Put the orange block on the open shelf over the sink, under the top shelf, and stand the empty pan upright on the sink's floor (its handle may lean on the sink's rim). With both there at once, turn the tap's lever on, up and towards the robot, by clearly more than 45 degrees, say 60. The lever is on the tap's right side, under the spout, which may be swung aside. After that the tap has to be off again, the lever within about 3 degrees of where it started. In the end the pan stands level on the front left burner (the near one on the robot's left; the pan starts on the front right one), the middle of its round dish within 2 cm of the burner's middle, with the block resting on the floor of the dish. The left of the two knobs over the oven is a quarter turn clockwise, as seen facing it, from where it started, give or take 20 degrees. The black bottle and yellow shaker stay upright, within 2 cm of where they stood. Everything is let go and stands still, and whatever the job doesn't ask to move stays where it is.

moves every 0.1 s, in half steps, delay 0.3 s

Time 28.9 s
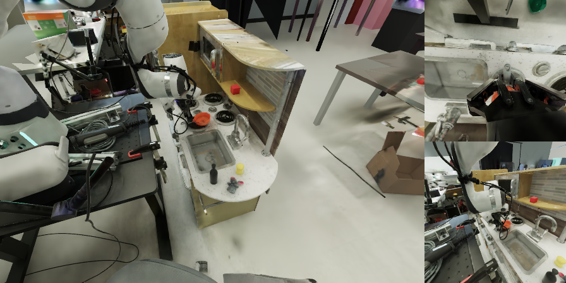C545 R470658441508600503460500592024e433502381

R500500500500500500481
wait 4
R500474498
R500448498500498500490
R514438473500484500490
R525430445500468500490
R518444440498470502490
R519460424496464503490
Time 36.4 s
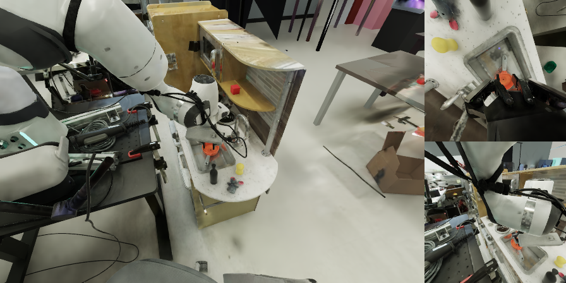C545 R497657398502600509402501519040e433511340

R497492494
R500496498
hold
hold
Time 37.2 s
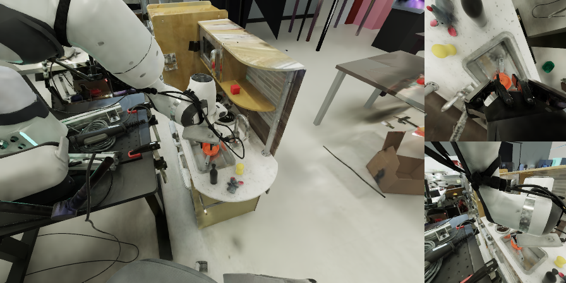C545 R495655396501600508402500520040e432508339

R502504502
R504504501
R504504499
R504504499
R504504499
R504504499e500506498
R506504497502502502500e500506498
R507502495503504504500e500506498
R509502492505508507500e500506498
R510502490508510511500e500506498
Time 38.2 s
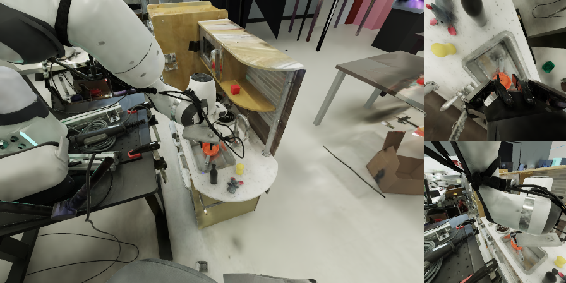C545 R495655396502600508402500520040e432508339

R512500490510512512500e502506498
R516500487513512514500e502506498
R518498487515514514500e502506498
R518498487519516515500e502506498
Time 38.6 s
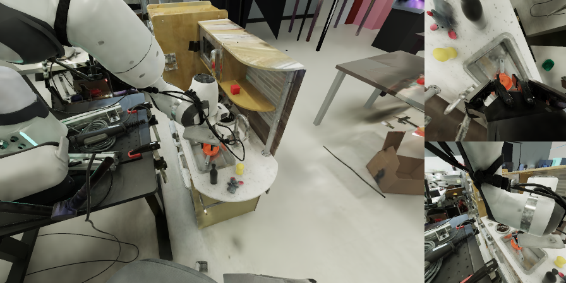C545 R496655395499600509403497525040e432509339

R520496488521518515500e502506498
R524494488523520514500e502506498
R527492489525520514500e502506500
R531488491526522512500e502506500
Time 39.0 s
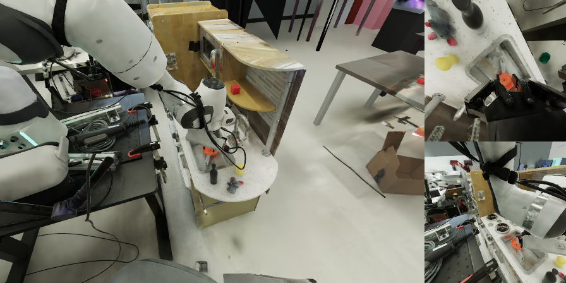C545 R498654393494599516406489533040e432509339

R535486492528522509500e502506500
R539484493530524507500e502506500
R542482495532524507500e502506500
R546478496533524503500e502506502
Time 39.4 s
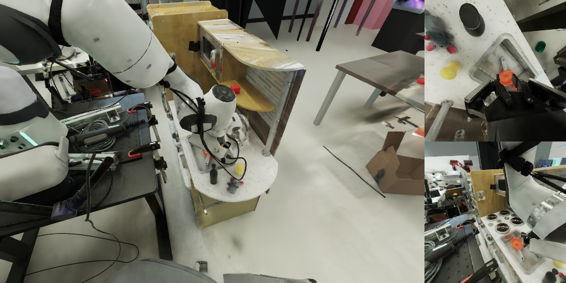C545 R502653391490596528412478543040e432509338

R550476496535526500500e502506502
R554474497534526496500e502506502
R556472497534526494500e502506502
R560468494533524492500e502506502
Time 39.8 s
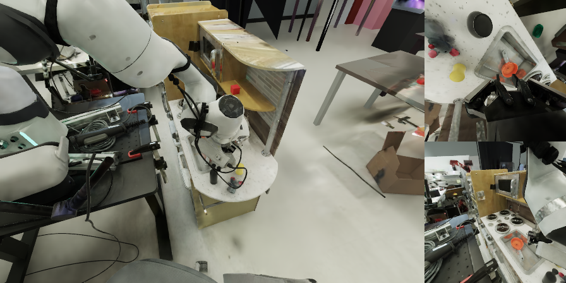C545 R508649390493590543420469552040e432509338

R562468494531524491500e502506502
R563468489530524487500e502506502
R561468490528524485500e502506500
R559470488526522485500e502506500
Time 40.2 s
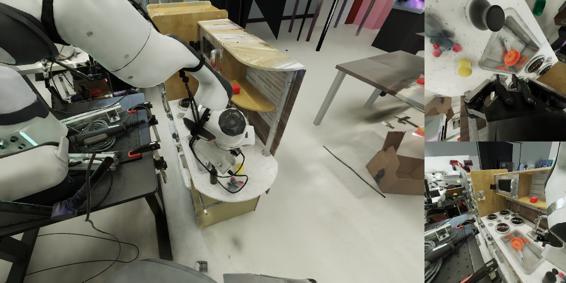C545 R516645390502582557428461558040e432509338

R555472487522520486500e502506500
R552474485520520486500e502506500
R546478484516518487500e502506500
R538482485514514487500e502506500
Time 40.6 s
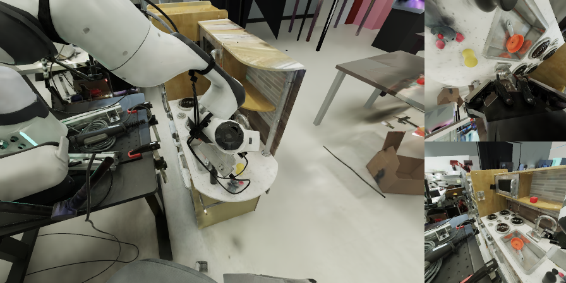C545 R524640389514573566434457561040e432509338

R530486487510510488500e502506500
R522492488509508490500e502506500
R514498489505504493500e502506500
R509500490503502495500
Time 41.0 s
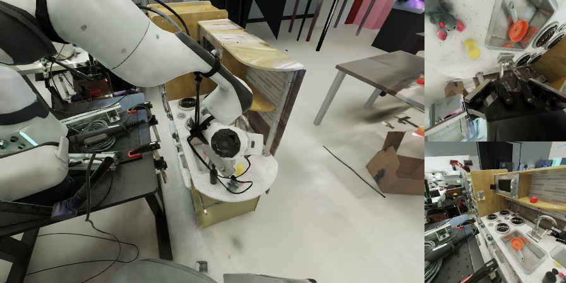C545 R530636387524567570437456564040e432509338

R507502493
R507504493
R505504491
R505504491
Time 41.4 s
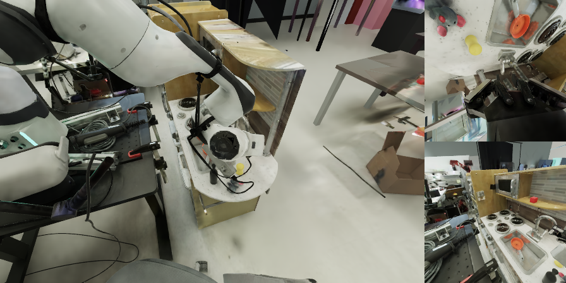C545 R532635387526566571438456565040e432509338

R503504493
R502502498
hold
hold
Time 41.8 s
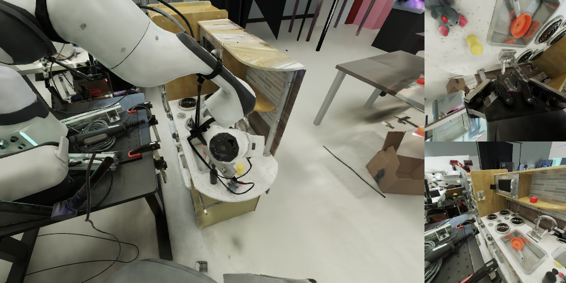C545 R532635386527565571438456564040e432509338

hold
hold
hold
hold
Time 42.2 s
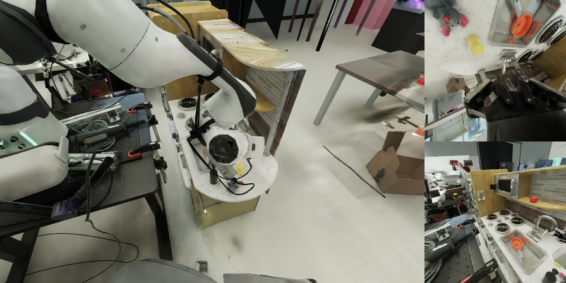C545 R532635386527565571437456564040e432510338

hold
R513500518502500500468
R524500534502500500468
R539500548500500500471
R548500555500502500480
R554502556500504502489
R557504551
